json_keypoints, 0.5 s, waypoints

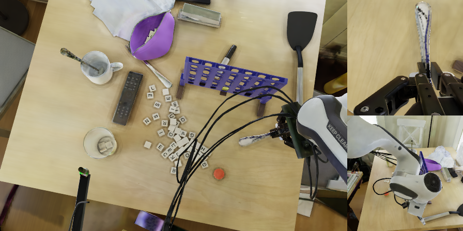R 521 -1 68, -24 34 -91, 78 62 3, 15. Camera 297 236 1051, 16 6 -99, 39 -92 1
{"arm": {"points": [549.7, -41.7, 177.1, 507.3, -12.0, 67.5, 534.5, 9.7, 68.4]}}

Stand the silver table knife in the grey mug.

{"arm": {"points": [437.9, 124.8, 254.8, 448.8, 114.9, 135.3, 457.1, 133.3, 136.2]}}
